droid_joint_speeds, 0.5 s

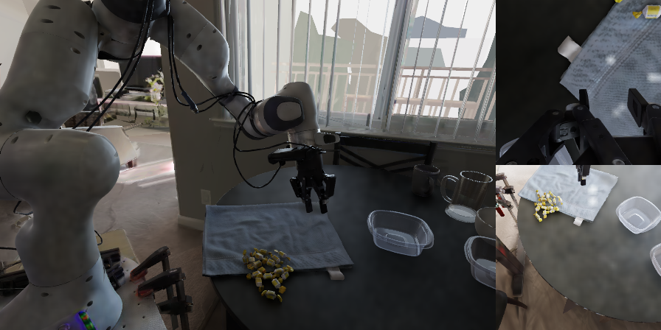R joints 52 39 -54 -117 12 136 -13, 583 -62 138, -5 -39 -92, -17 91 -38, 45. Camera 55 -508 557, 51 76 -40, 83 -55 0

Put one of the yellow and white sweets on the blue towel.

[-0.13, -0.36, 0.00, -0.22, 0.10, -0.19, -0.07, 0.49]
